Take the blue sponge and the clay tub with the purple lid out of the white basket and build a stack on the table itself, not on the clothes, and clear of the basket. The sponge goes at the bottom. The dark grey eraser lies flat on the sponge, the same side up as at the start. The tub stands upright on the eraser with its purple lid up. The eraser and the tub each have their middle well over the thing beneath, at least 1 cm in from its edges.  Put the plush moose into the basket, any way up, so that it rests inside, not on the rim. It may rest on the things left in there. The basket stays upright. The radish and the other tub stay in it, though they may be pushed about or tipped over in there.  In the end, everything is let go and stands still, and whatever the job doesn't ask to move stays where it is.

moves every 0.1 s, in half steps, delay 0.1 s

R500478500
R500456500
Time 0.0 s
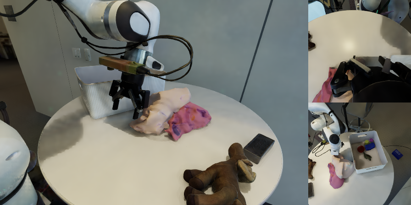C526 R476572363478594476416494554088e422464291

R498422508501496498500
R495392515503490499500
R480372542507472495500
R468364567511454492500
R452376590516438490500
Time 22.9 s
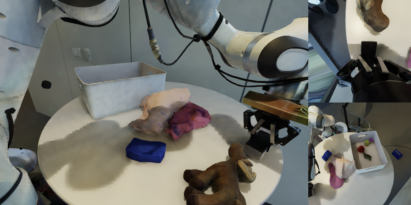C526 R586579344499600500438499579045e470484322

R423346508499528497490
R377376497496540498490
R341406486496548500490
R308442475497552501490
R288466465498552499490
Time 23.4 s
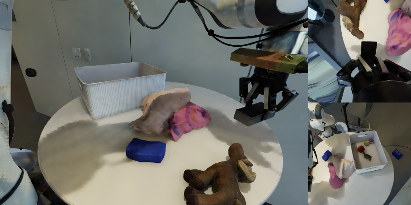C526 R571555346499600500460499592045e455474315

R276488458498552499490
R276502455500552496490
R276518458501550494490
R282530460503550490490
R288548465502548487490
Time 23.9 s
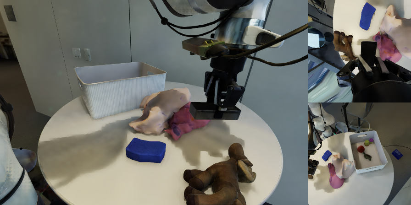C526 R535554340494600499494500600045e430465297

R295562464500548487490
R313582469500546487490
R329598474498546486490
R370602480499536484490
R406602484499528484490
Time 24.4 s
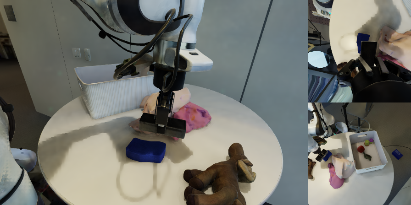C526 R502568338494600501523501597045e408467281

R447580486498516486490
R475560483498510486490
R493534486497504488490
R502518486497502488490
R504508487497500488490
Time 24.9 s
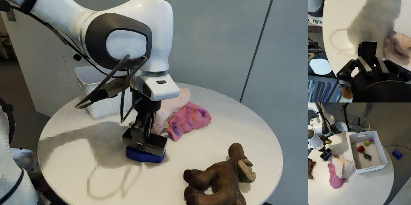C526 R494578338495600501531500595045e402469278

R504504487497500488490
R504504487496500489490
R504504487496500489490
R502502487498500490490
R500500491499498493490
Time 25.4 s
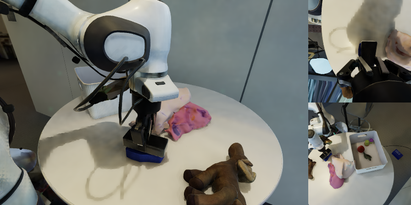C526 R495579337498600500531500595045e401469278

R498498495
hold
hold
hold
hold
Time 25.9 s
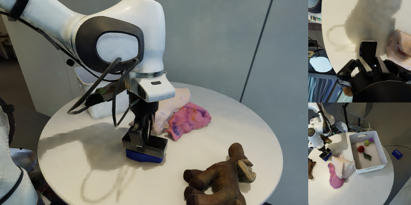C526 R495579336501600500530499595045e399470277

hold
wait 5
R502502501499500502521
R502502501499500502521
R502500501500500500521
R504498502500500500515
